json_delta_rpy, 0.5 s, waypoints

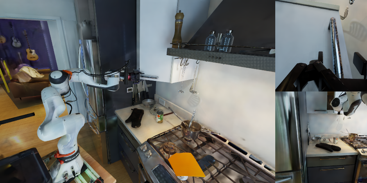R 720 -49 537, 72 -70 -4, -12 -7 -99, 58. Camera -207 -775 867, 70 60 -38, 65 -76 0

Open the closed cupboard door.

{"arm": {"position": {"x": -42.7, "y": 65.0, "z": 12.8}, "rotation": {"roll": 1.7, "pitch": 0.1, "yaw": 0.0}, "grip": 0.66}}
